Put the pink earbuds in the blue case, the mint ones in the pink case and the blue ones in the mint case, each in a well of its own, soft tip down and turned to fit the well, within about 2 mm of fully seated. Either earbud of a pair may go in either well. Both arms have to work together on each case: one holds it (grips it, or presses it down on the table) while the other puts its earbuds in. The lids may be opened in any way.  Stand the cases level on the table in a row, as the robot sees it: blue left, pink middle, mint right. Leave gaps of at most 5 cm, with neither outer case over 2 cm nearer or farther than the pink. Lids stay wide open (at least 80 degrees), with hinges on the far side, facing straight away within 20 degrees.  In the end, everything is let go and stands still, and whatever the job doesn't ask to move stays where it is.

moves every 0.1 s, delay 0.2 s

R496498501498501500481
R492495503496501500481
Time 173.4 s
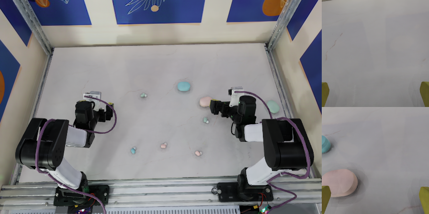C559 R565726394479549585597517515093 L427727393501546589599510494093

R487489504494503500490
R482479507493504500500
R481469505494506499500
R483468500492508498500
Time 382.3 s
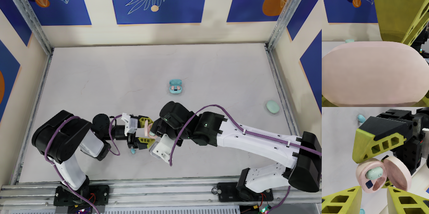C559 R495692342443575532428435525026 L493704345600501499499499400058

R519501504496518512500 L473500522500485500490
R516510508496521513500 L473498522501484500490
R512507513497524515500 L484495513502489499490
R508501516498525518500 L491493506503494499490
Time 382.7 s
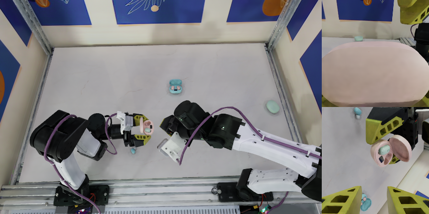C559 R502692342441572538438430536026 L486706351599502511511496401058

R507498516499526520500 L496493502503496499490
R508497516500527520500 L496494501503497499490
R508497516500527520500 L496494501503497499490
R507496515500526521500 L496494501503497499490
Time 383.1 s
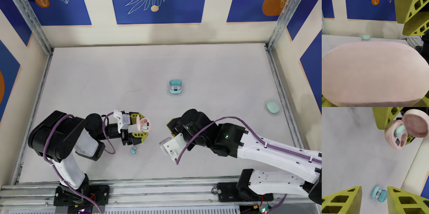C559 R507696345444566550458425551026 L485706352599502514514496401058

R507496515500526521500 L497494501503498499490
R508496515501526521500 L498495501
R508496515501527521500 L499498501
R510496515501527522500
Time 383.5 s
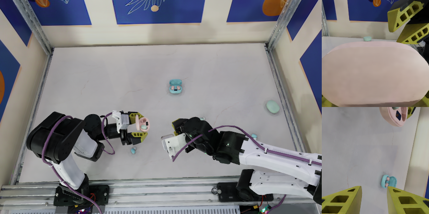C559 R510700348448559562482422560026 L484704353599501516516499401058

R511496515501527522500
R511497515501527522500
R511496514501527521500
R511498514500527521500
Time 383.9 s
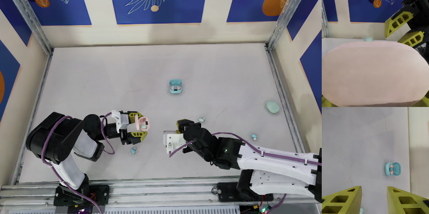C559 R513702351456552573509422562026 L484704353599500516516499401058

R512502514500527520500
R514505513500527519500
R514506512500527519500
R514505512500527519500
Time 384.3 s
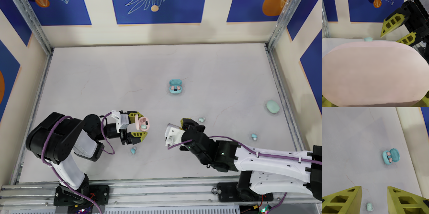C559 R516704354467547582537427557026 L484704353599500516516499401058

R515505512500527519500
R516506511500527519500
R515505510500527519500
R515504510500527519500
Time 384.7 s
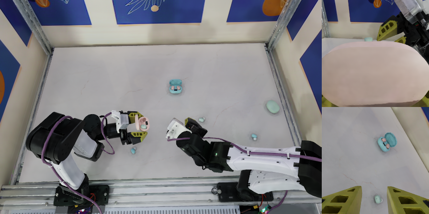C559 R520708357480545587560435547026 L484704353599500516516499401058

R515504510500528518500
R515501511501528517500
R517501512501528517500
R519503511501528516500
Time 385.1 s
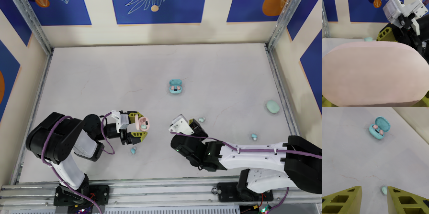C559 R523712359494545589580449532026 L484704353599500516516499401058

R521504511500528515500
R521505511500528514500
R521505510500528513500
R522506509500527512500
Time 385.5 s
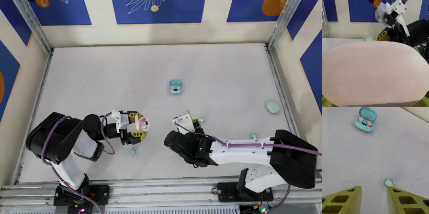C559 R526714362507548587593465511026 L484704353599500516516499401058

R522507508499527511500
R523507507499527511500
R522508507498526511500
R522509506498526511500
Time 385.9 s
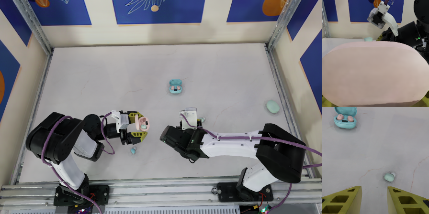C559 R529717365521552583597482487026 L484704353599500516516499401058

R522511505497525511500
R521511504496525511500
R521514504495524510500
R521517505495523510500
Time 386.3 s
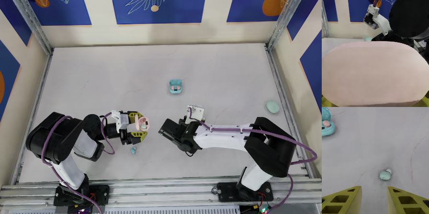C559 R534720368532558575593497463026 L484704353599500516516499401058

R520520505495517505500
R517519503496511501500
R512516503497506499500
R509514503498504498500
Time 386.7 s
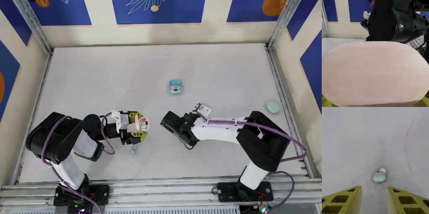C559 R538725370539564566584506446026 L484704353599500516516499401058

R509514503498503497500
R510514502498502496500
R511514501498501496500
R512514501498501495500
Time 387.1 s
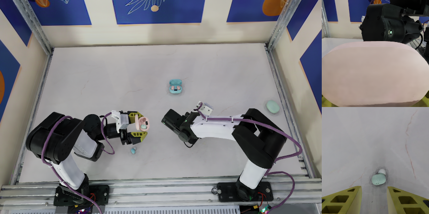C559 R538728372539565565582509443026 L484704353599500516516499401058

R512514500497500494500
R510511499497500493500
R510509498496499493500
R510507497496499493500
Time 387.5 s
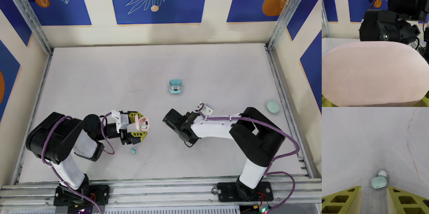C559 R539730373538565565581511442026 L484704353599500516516499401058

R510506497496499493500
R510506496496499492500
R510506496496499492500
R510505496497499493500
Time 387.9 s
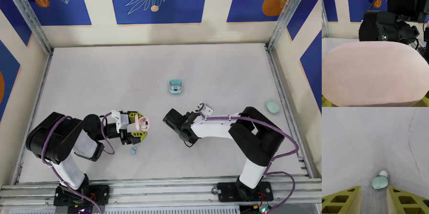C559 R539731373538566565581511442026 L484704353599500516516499401058

R509503497498500494500
R507501498499500495500
R505499499499500497500
R504498499
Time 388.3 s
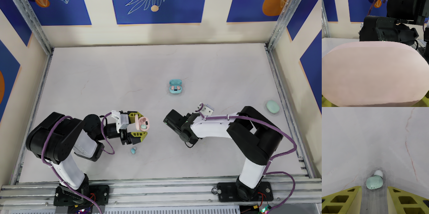C559 R540732372540566564582506442026 L484704353599500516516499401058

R503498500
R501498500
R500498501
hold
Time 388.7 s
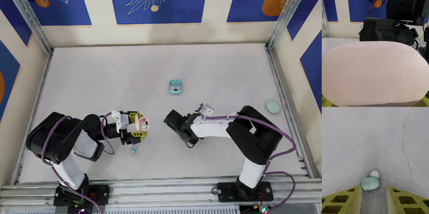C559 R541732372542566563582504442026 L484704353599500516516499401058

hold
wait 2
R499500501501497500511
R499501502501493500511
R498503504501488501506
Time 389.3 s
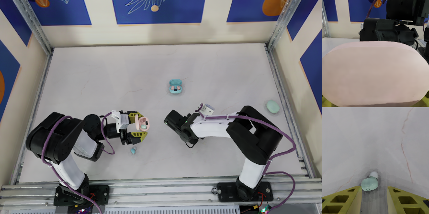C559 R542732372542565563582503443031 L484704353599500516516499401058

R494501508503484504500
R489499513504484506500
R484500514504486508500
R481500515503488508500
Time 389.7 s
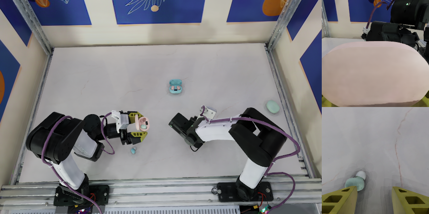C559 R546735371539565566588496452036 L484704353599500516516499401058

R482501513503491508500
R484501512503494508500
R486503511503496508500
R487503509502497508500
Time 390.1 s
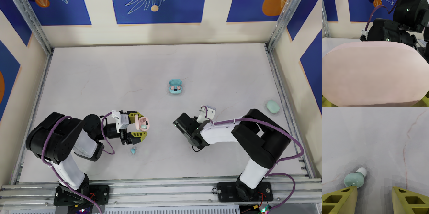C559 R545737373533564569591497459036 L484704353599500516516499401058

R488504506501497507500
R489504504501498506500
R490504503501498506500
R490504503501498506500
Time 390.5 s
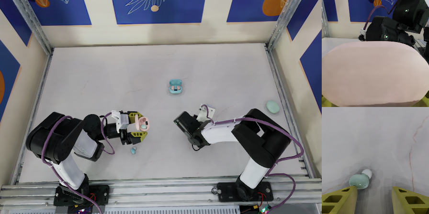C559 R544736375532564570592499460036 L484704353599500516516499401058

R490504503500498506500
R491503503500498505500
R493502502500499503500
R496501501
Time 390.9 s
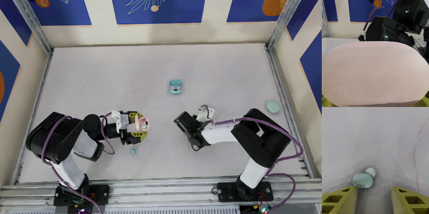C559 R543737375529565570592502461036 L484704353599500516516499401058

hold
hold
hold
R498493496
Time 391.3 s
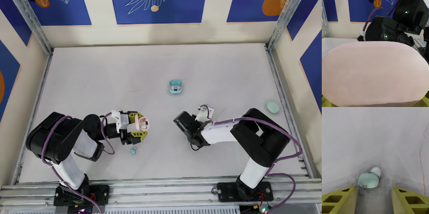C559 R542737375528565571592503461036 L484704353599500516516499401058

R496486493
R497482492
R496478492
R496479496
R497482498503501502500
R498486499502501502500
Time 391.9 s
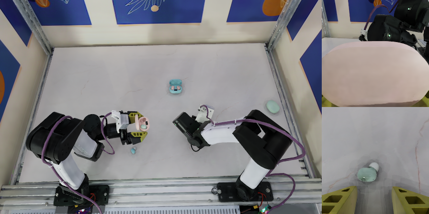C559 R542736373528566570592502462036 L484704353599500516516499401058

R498486500503501502500
R498487500503501502500
R497487500503501501500
R498489501
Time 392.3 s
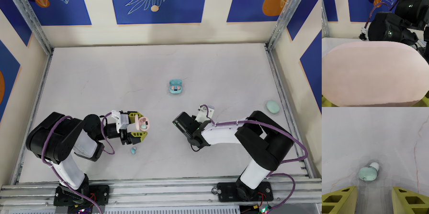C559 R542735373527566570592502461036 L484704353599500516516499401058

R499492501
R501494502
R501496502
R500497502
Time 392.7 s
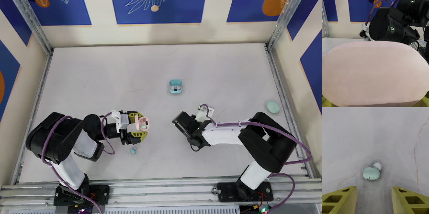C559 R541733373527566570592504461036 L484704353599500516516499401058

R500498501
hold
hold
hold
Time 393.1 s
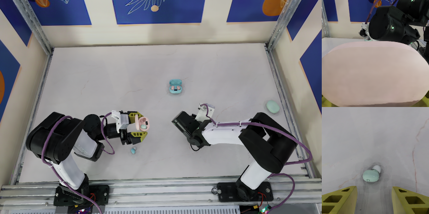C559 R541732373528565571592504461036 L484704353599500516516499401058

R499500503
R499500506499501501500
R499500509
R500501510499502500500
R501505506
R503508504497501498500
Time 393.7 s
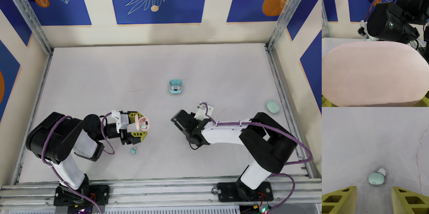C559 R539730375527564572592507460036 L484704353599500516516499401058

R505511501496501497500
R506511500496500497500
R505511500497500498500
R505510501497501498500
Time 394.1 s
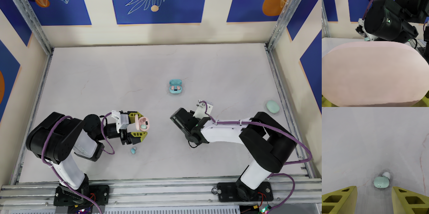C559 R539729376527564572591507460036 L484704353599500516516499401058

R504510500497500498500
R502507499497499498500
R500503499
R499502499
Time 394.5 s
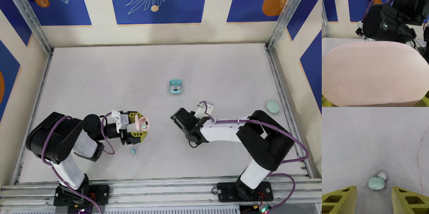C559 R541731376529564571591504459036 L484704353599500516516499401058

R500502499
hold
hold
hold
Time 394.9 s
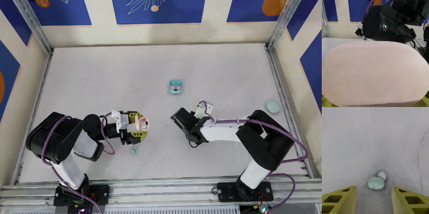C559 R540732376529565570591503460036 L484704353599500516516499401058

R501505502
R502508503
R502508504
R501508504501501501500
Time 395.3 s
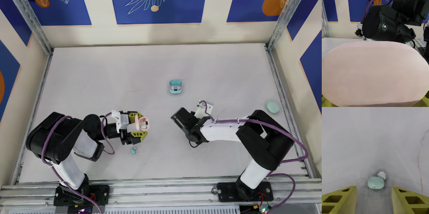C559 R541732376529566570592502460036 L484704353599500516516499401058

R501509504
R502510504
R501508503
R502507503
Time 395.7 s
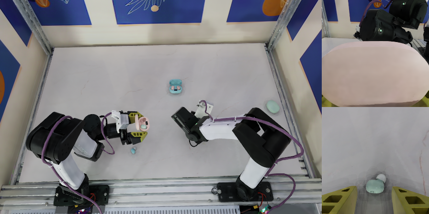C559 R541735377530566569591502459036 L484704353599500516516499401058

R501508503
R502509503
R501507502
R500504501
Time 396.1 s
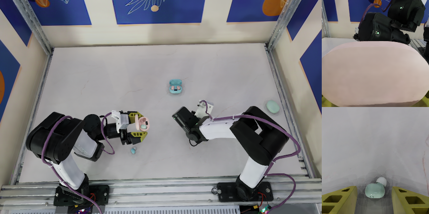C559 R542736379530566569591502459036 L484704353599500516516499401058

R500503500
R500503499
R501503499
R501502499
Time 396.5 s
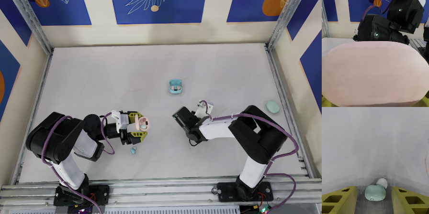C559 R542737379529566570591503459036 L484704353599500516516499401058

hold
hold
hold
R500501500500500500495
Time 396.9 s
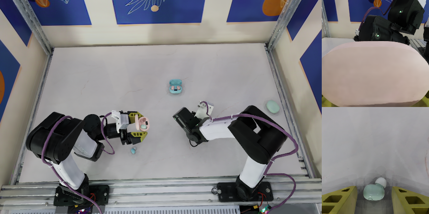C559 R542737379529565570591504459036 L484704353599500516516499401058

R500501500500500500495
R500500500500500500495
R500500500500500500495
R501500499500500500495
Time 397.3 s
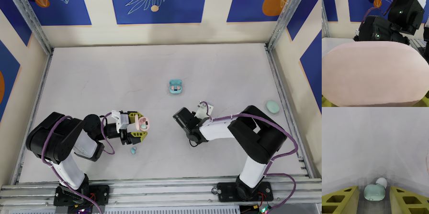C559 R542737379529565570591504459032 L484704353599500516516499401058

R501500499500500500495
R500500500500500500495
R500500500500500500495
R500500500500500500495
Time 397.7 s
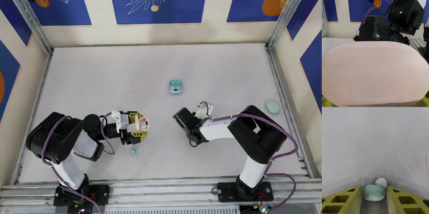C559 R542737379529565570591504459024 L484704353599500516516499401058

R500500500500500500495
R500500500500500500495
R500500500500500500495
R500500500500500500495
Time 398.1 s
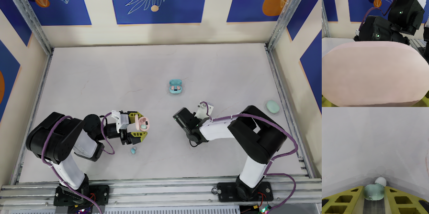C559 R542737379529565570591504459020 L484704353599500516516499401058

R500500500500500500495
R500500500500500500508
hold
hold
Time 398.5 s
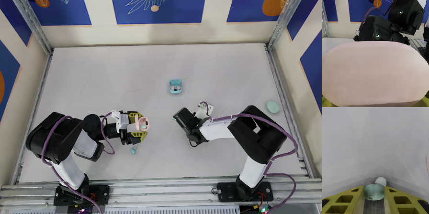C559 R542737379529565570591504459020 L484704353599500516516499401058

hold
R500487499
R500475499
R492462497496496503500
R483451496494492506500
R473451494490487509500
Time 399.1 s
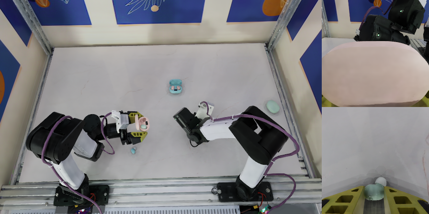C559 R543735377529567569591502460020 L484704353599500516516499401058

R470460488486483509500
R469470483483481508500
R468474480481479508500
R466471480482478510500
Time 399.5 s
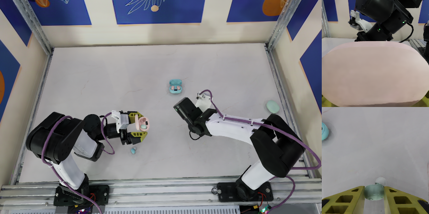C559 R534722377513575565595509471020 L484704353599500516516499401058

R465468480482478511500
R465466479483478512500
R466465479483478512500
R467465478483478512500
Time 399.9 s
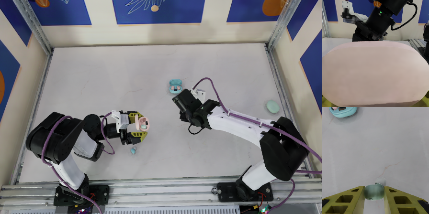C559 R524716373493585552598515488020 L484704353599500516516499401058

R466465478483478513500
R466468477482478512500
R466472477481478512500
R467474475480478511500
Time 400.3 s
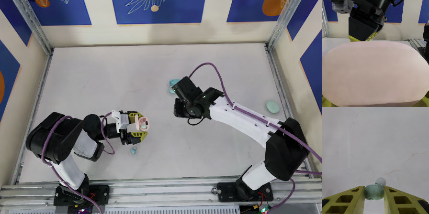C559 R514706369474590536596527504020 L484704353599500516516499401058

R467472474480477511500
R467470474480477512500
R467469473481477513500
R469469472480478513500
